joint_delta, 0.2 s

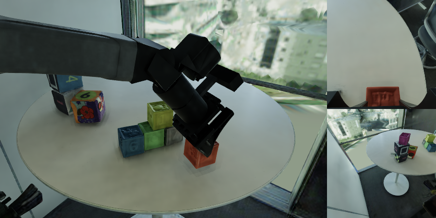R joints -27 135 122 -37 1 1, 517 -268 64, 57 -32 -76, -48 -88 0, 45. Camera 149 -409 374, 73 48 -49, 56 -83 2

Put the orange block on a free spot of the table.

R497546538538487487488
